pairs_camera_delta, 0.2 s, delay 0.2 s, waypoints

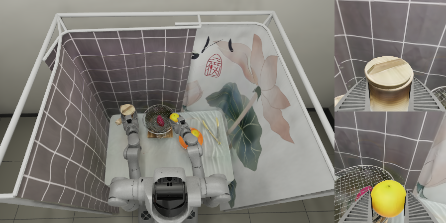R 56 50 1448, -29 -43 86, 94 -30 17, 71. L -280 15 1405, -27 -54 80, 96 -25 15, 89. Camera 1517, 0 -49 -87

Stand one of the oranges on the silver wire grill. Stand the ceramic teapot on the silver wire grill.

R: position x=-40 y=-37 z=+19 rotation rx=-0.4 ry=-0.9 rz=-1.4 grip=-11 | L: position x=+0 y=+0 z=+0 rotation rx=+0.1 ry=+0.3 rz=+0.1 grip=-19
